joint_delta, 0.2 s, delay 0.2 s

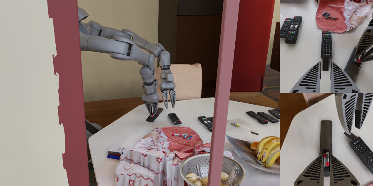R joints 43 -29 -114 -104 87 -47 0, 446 44 41, 8 33 -94, 96 -27 -1, 16. L joints -18 58 84 -96 -40 37 -42, 553 115 59, 15 -50 -85, -96 -29 0, 32. Camera 549 -1768 834, -10 93 -34, 99 10 0

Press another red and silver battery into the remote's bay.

R510532506526524466497513 L500500500500500500500502
